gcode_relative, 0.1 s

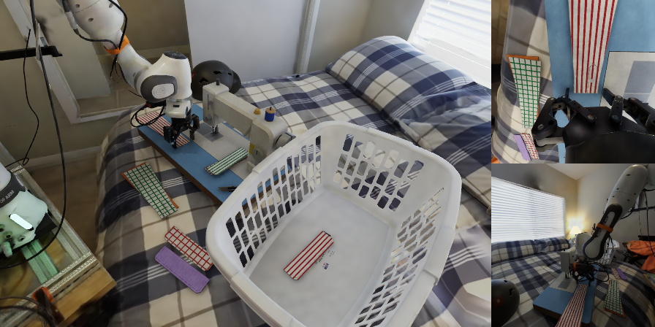R 536 -28 73, -6 4 -100, 100 -5 -6, 78. Camera 91 -713 732, 55 45 -70, 65 -76 2

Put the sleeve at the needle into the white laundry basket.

G91 G1 X0.0 Y0.0 Z0.0 A0.0 B0.0 C0.0 S77.8
